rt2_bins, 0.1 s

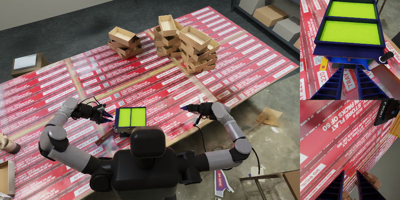R 425 -287 127, 36 66 -66, -9 73 68, 28. L 361 213 171, 0 -79 -61, -100 -3 5, 28. Camera -200 -37 1220, 55 -1 -83, -6 -100 -3

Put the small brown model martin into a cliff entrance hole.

0 128 120 124 123 123 130 185 128 126 126 133 125 123 186
